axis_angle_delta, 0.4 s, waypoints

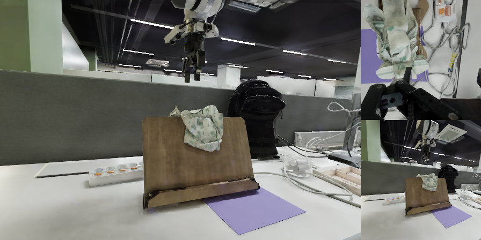R 687 13 385, 0 0 -100, 100 -2 0, 88. Camera 50 318 309, 92 -38 -11, -38 -92 5

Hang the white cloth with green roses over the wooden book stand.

position: 0.2 0.0 -0.1; rotation: -0.50 0.61 -0.61 0.5; gripper: 8.9
